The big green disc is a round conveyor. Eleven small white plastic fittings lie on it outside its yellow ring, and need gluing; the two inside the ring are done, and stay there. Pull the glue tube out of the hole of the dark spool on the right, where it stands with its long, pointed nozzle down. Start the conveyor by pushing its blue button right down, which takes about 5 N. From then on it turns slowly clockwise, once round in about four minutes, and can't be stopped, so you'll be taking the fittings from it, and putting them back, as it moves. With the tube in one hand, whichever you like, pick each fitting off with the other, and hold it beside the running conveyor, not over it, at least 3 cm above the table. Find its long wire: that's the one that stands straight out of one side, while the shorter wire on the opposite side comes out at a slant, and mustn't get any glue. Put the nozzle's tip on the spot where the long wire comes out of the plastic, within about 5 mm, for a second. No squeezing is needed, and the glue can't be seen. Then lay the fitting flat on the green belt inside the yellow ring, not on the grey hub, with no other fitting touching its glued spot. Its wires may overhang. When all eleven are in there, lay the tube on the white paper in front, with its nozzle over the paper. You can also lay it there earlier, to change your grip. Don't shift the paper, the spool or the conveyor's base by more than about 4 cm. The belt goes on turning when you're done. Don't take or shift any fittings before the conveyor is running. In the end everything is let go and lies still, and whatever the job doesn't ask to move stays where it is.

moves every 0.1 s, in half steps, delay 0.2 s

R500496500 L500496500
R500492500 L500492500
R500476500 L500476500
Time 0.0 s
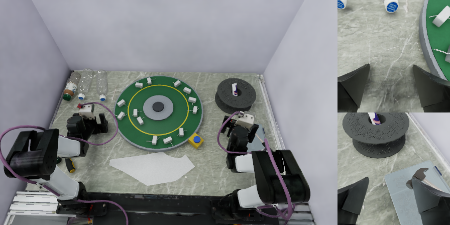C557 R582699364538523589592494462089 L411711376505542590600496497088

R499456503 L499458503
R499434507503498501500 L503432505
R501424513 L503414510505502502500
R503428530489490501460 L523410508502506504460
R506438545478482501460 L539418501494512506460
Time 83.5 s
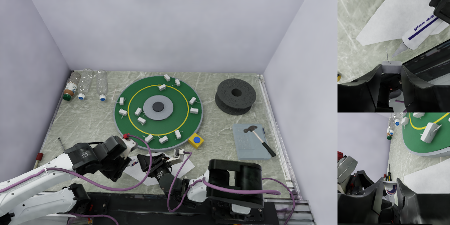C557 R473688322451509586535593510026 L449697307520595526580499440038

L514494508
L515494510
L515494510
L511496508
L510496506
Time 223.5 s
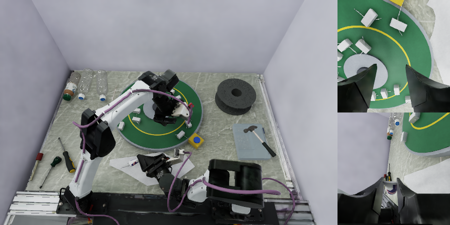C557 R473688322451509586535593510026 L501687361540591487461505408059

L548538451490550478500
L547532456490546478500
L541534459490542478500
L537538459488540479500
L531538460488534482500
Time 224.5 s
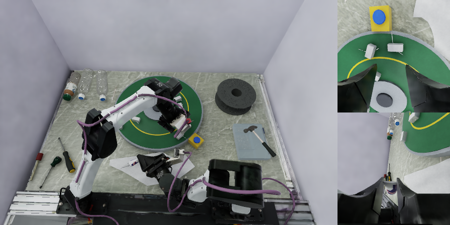C557 R473688322451509586535593510026 L509693356546584473429518432059

L519526469484510493500
L517526468483510494500
L514524467484510495500
L514524467484510495500
L514524467484508495500
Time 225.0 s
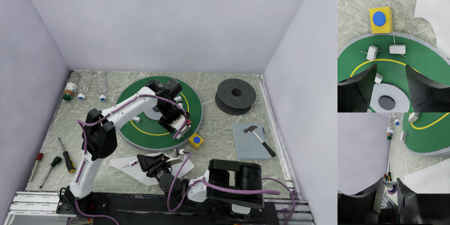C557 R473688322451509586535593510026 L510693356548584473427520434059

L510524469485508497500
L507518476487506498500
L506508485492502498500
L501500493
L498496496
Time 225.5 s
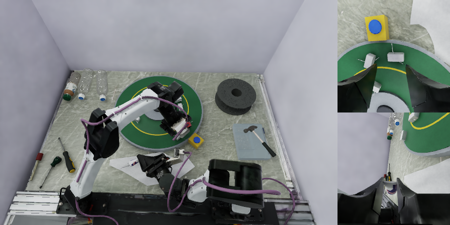C557 R473688322451509586535593510026 L512697352548581466425517436059

L497496499
L498496501
L496496502
L496496502
L496496502
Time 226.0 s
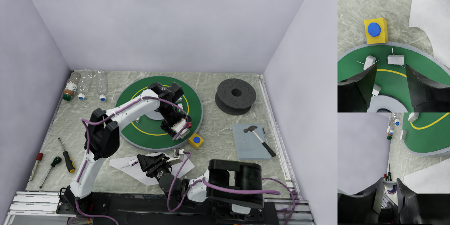C557 R473688322451509586535593510026 L512697351548580464425517436059

L496496502
L496496502
L496496502
L497490499499500503500
L497486499
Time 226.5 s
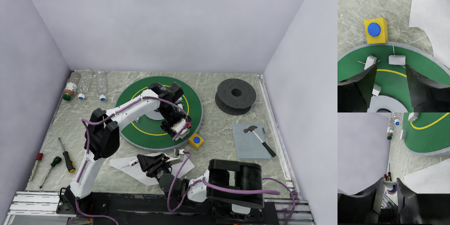C557 R473688322451509586535593510026 L512697351548580464425517436059

L494490494496504505500
L496496493496506505500
L494518489493508508500
L493544488491508509500
L497560490493508508500
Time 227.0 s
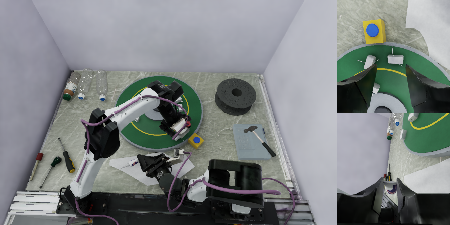C557 R473688322451509586535593510026 L511695350546580463424514436059

L501564493496508505500
L502554495497506504500
L506546499
L508536502
L508532502
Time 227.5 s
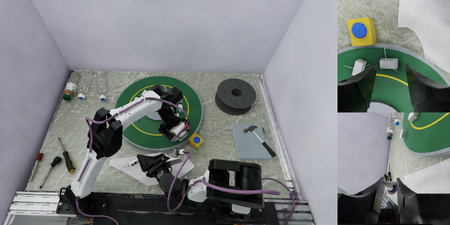C557 R473688322451509586535593510026 L509702348542581458423507437059

L505530502
L505528502
L505524502504504498493
L505520504504504498493
L505514504504504498490
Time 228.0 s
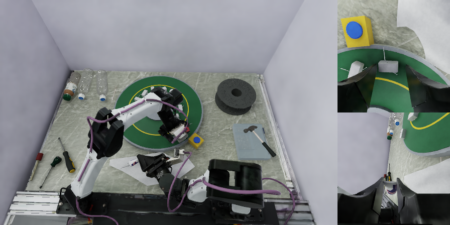C557 R473688322451509586535593510026 L509705348541580457423506437059

L505508504505504497495
L504510503504504498492
L504508503504504498495
L505504504505504497460
L502504504505504497460
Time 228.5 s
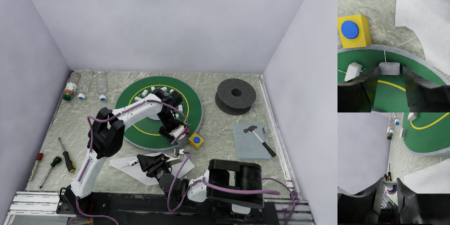C557 R473688322451509586535593510026 L508707347541580457423506437046

L502496504504504498462
L504488503504504498462
L505454504504504498462
L505420504505504497490
L496396509505496502490
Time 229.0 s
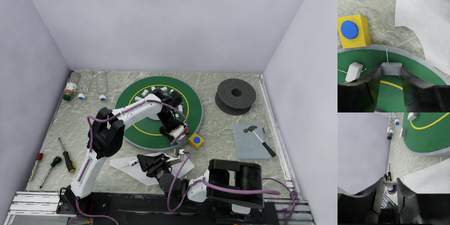C557 R473688322451509586535593510026 L508707347541580457422506437039

L481394506502486508490
L446420505498474517490
L418440509497462524490
L398456513499456528490
L387466523502450529490
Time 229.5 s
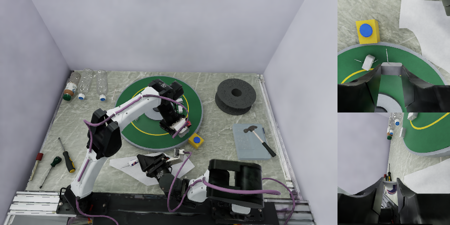C557 R473688322451509586535593510026 L508694348542581459425506434039

L391474526506448527490
L398482522506448524490
L408484519508448523490
L412484519509446520490
L417484519512446518490
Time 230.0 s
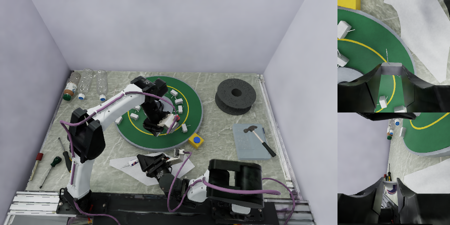C557 R473688322451509586535593510026 L488690347538586466445491417039

L416488514512446518490
L421490509512444518490
L424492508513444516490
L426496502513444516490
L428498498515444515490
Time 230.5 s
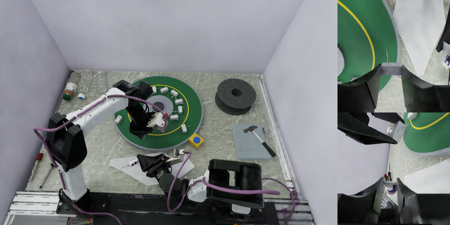C557 R473688322451509586535593510026 L473690344535591477473486405039

L433496494514442513490
L436496492516442512490
L439496488515440510490
L439498485515440510490
L443500479515440510490
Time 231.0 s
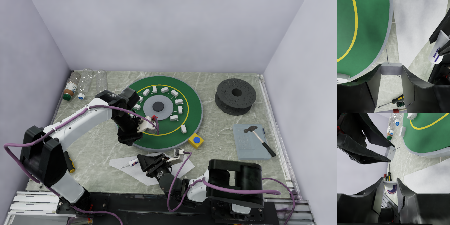C557 R473688322451509586535593510026 L460691337532594488504486401039

L445500475516440507490
L447502470516438507490
L449504466516438505490
L454506462516438505490
L458508457516438505490
